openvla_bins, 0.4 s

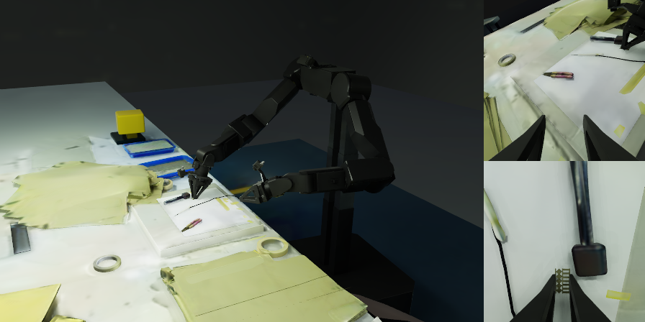R -193 143 1871, -27 95 14, -57 -27 78, 14. L 9 128 1600, -89 33 32, 29 -13 95, 40. Camera 819, 0 -94 -34

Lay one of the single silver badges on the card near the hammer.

128 128 128 128 128 128 21 128 128 128 128 128 128 105
